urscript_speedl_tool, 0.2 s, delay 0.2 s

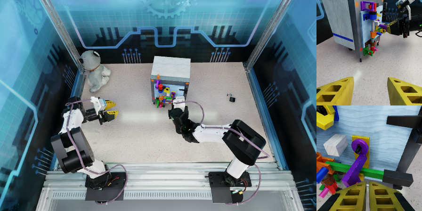R 84 845 516, -8 31 95, 100 -2 9, 0. L -225 794 457, 88 21 42, 43 0 -90, 40. Camera 984, -1 86 51, 100 1 0

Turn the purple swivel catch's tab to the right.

speedl(in_tool([-0.010, 0.009, -0.031, 0.21, 0.04, -0.05]), a=5) # right
rq_move(255) # right
speedl(in_tool([0.000, 0.000, 0.000, 0.00, 0.00, 0.00]), a=5) # left
rq_move(146) # left
